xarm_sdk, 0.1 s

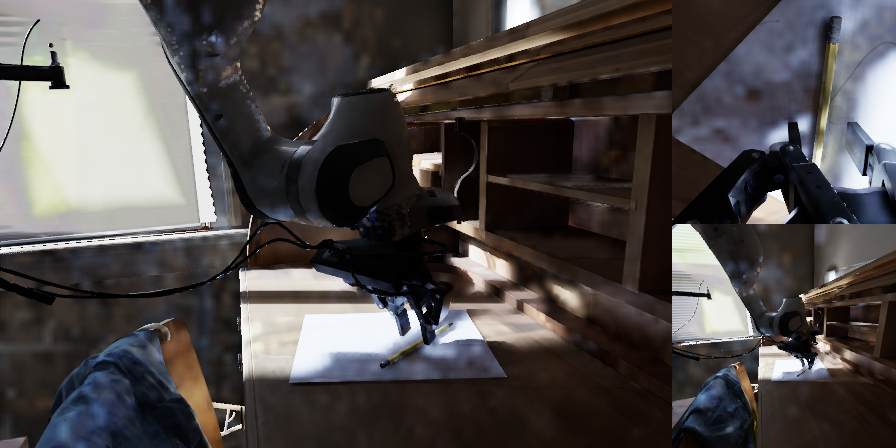R 640 303 31, 25 15 -96, -53 84 -1, 35. Camera 408 -276 322, 20 96 -21, 98 -22 -5
arm.set_servo_cartesian([639.8, 302.5, 30.8, -179.5, 16.6, -147.5])
arm.set_gripper_position(360)

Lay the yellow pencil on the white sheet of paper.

arm.set_servo_cartesian([617.3, 292.5, 73.4, -180.1, 15.9, -147.7])
arm.set_gripper_position(606)
